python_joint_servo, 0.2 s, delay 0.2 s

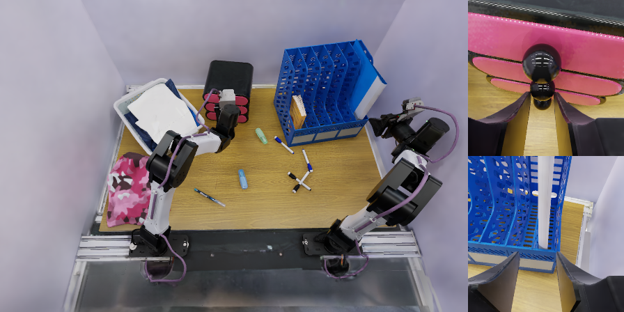R joints -43 92 54 24 -58 -14, 400 -485 216, 95 27 -13, 28 -96 4, 42. L joints -34 122 75 27 -34 -14, 522 69 105, 96 4 -29, 5 -100 2, 27. Camera -170 42 962, 49 0 -87, -1 -100 0
right.servo_j([-0.755, 1.604, 0.944, 0.420, -1.016, -0.248])
right.gripper.move(0.042)
left.servo_j([-0.585, 2.134, 1.314, 0.463, -0.594, -0.237])
left.gripper.move(0.027)

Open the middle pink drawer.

right.gripper.move(0.043)
left.servo_j([-0.632, 2.154, 1.356, 0.388, -0.656, -0.287])
left.gripper.move(0.016)
